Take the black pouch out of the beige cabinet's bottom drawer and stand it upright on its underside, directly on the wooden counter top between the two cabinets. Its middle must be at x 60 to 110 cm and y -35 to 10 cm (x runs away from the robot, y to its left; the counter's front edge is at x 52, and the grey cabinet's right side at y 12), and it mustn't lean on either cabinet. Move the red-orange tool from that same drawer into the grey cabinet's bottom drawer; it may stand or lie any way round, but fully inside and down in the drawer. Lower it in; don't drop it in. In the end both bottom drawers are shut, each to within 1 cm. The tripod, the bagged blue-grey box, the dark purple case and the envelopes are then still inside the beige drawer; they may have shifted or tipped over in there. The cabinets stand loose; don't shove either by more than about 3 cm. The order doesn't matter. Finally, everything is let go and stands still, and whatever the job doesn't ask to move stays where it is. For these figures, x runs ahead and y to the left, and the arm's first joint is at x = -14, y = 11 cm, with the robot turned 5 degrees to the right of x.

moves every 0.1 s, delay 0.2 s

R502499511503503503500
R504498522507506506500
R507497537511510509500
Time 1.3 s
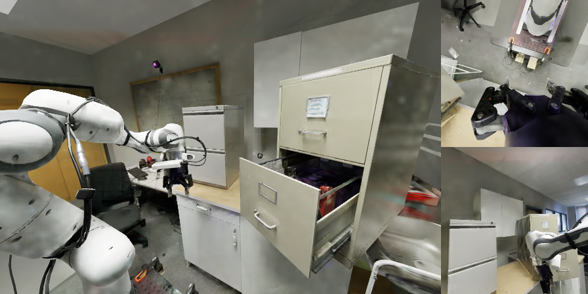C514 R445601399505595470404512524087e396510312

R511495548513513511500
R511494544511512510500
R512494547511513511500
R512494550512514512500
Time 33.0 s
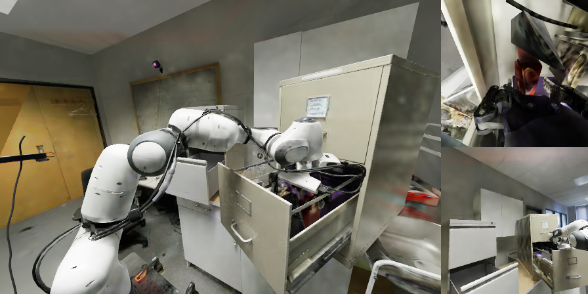C514 R587596376522597513449500586076e454525345

hold
hold
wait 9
R502500501500500500460
R502500501500500500460
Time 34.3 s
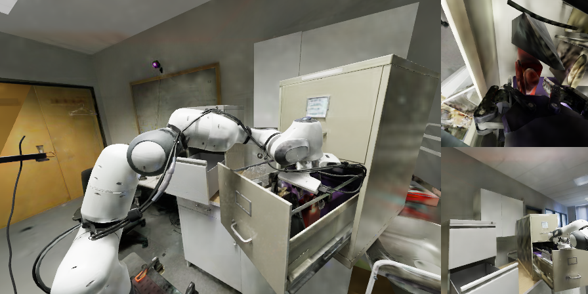C514 R587596376522597513449500586076e454525345

R502499501500500500460
R502499501500500500460
R502499500500500500460
R500502500500500501460
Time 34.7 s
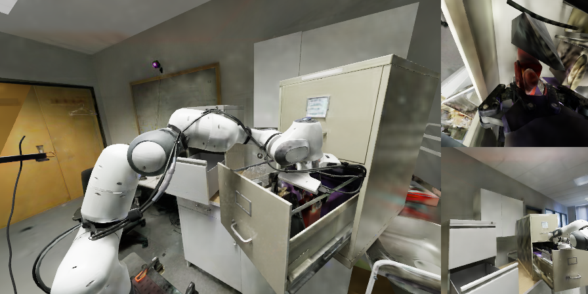C514 R587596376523597513449500586053e454525345

R499503500499500501460
R499503500499500501460
R499503500499500501460
R499503500
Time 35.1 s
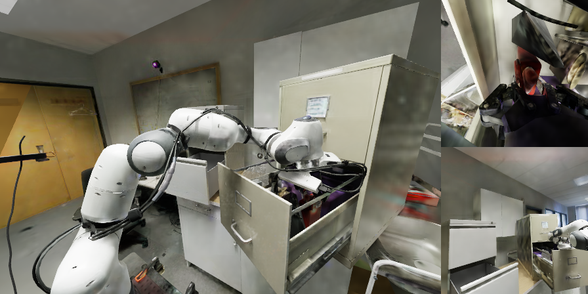C514 R587596376523596513449500586050e454525345

R499503500
R499503500
R499503500
R499503500
R499503500
R500494500
R500484500
R501468501
R502453501500501500460
R504442501500501499460
R506434500500502498460
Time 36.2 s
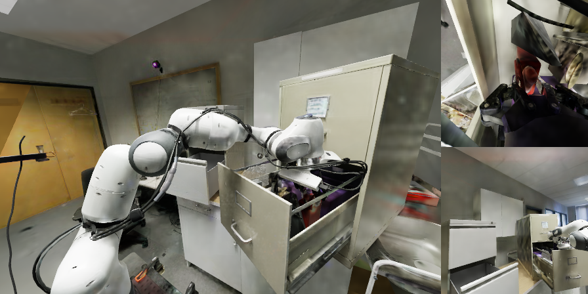C514 R587594376521597513448500586048e455526345

R506446499500502498460
R506462497500503498490
R506476496500503498490
R505484495500504499490
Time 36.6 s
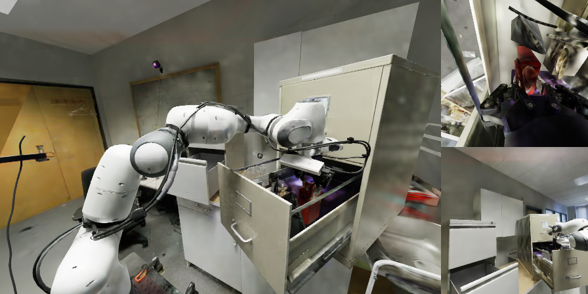C514 R587582377520597513447500585048e456526345

R504485495500504499490
R503483495501504499490
R502483495501503498490
R501486497
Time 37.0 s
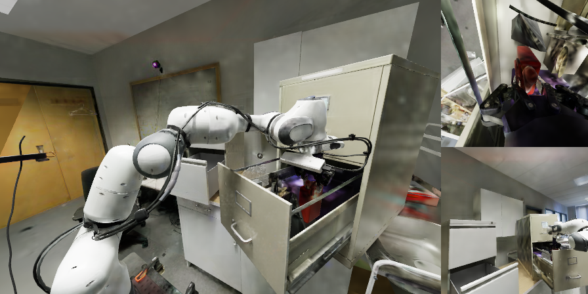C514 R588581378520597513447500585048e457527345

R499493499
R496498501
R496501501
R496501500
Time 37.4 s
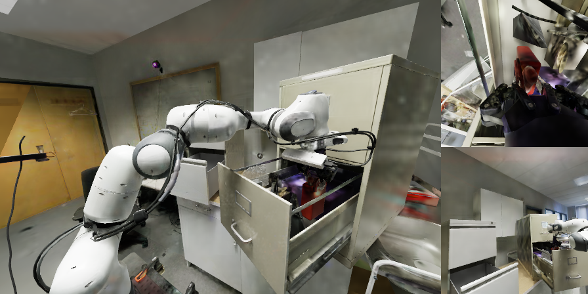C514 R589576376523597513450500586048e457527345

R496501499
R496500498
R496500498
R497501499
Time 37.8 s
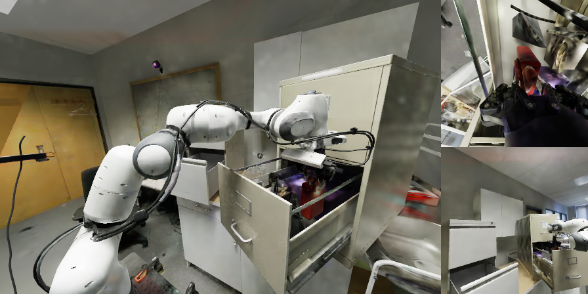C514 R589576377523597513450500586048e457527345

R497501499
R498501500
hold
hold
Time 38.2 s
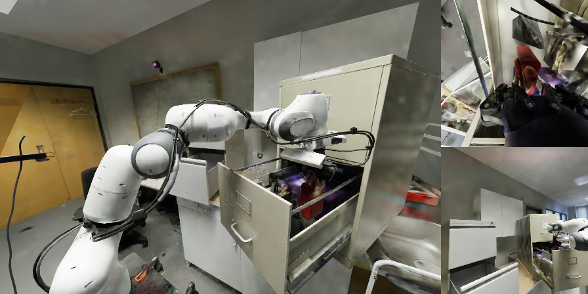C514 R588576376522597513450500586048e457527345

hold
R502500501
R503500501
R503484501
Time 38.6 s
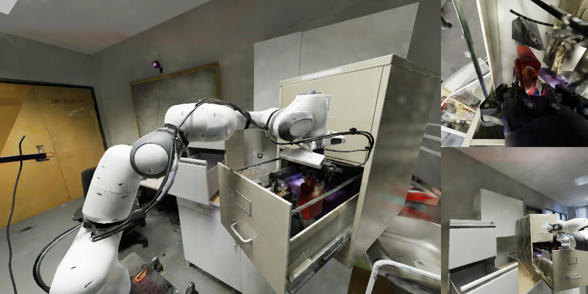C514 R588576376522597513450500586048e456526344

R503468501
R502445501
R501427500
R495422502499500497490
R491426506499500494490
R480439512498500490490
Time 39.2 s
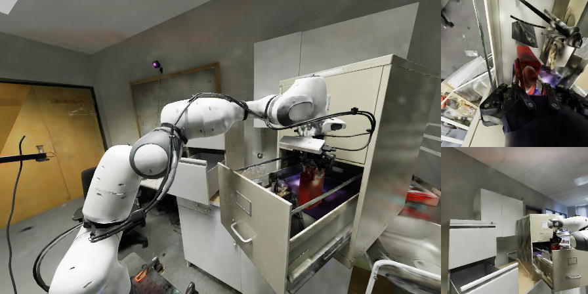C514 R586561376523596514449500586048e456526344

R480462511497500493490
R467463514497500490490
R456462515498500487490
R446458515498500484490
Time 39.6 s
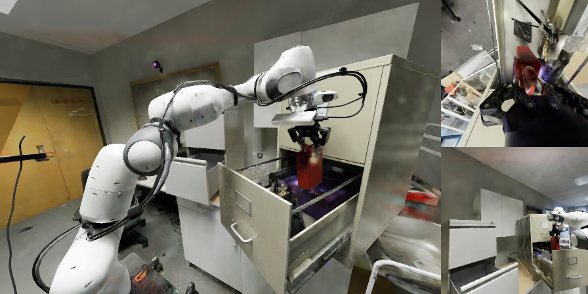C514 R581542378531594512449506586048e451523343

R434458521499498485490
R427461525500497486490
R434475528502495490490
R444487529502495494490
